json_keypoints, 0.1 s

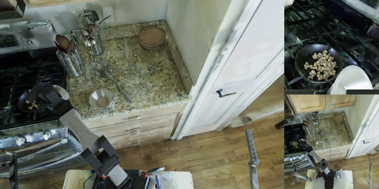R 361 369 181, 50 77 -40, 87 -46 20, 5. Camera -88 -86 966, 52 -1 -86, -2 -100 0
{"arm": {"points": [300.8, 277.3, 229.5, 350.0, 374.9, 178.5, 371.4, 363.5, 183.4]}}

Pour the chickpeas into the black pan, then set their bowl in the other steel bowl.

{"arm": {"points": [293.1, 235.5, 235.2, 359.0, 319.5, 179.4, 374.8, 309.6, 186.9]}}
